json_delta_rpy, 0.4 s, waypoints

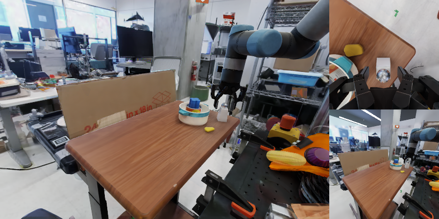R 482 -230 58, 1 0 -100, -81 -59 0, 58. Camera 256 416 282, 60 -70 -38, -74 -67 7

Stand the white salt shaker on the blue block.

{"arm": {"position": {"x": -1.3, "y": 1.7, "z": -19.6}, "rotation": {"roll": 0.3, "pitch": 0.3, "yaw": 0.0}, "grip": 0.63}}
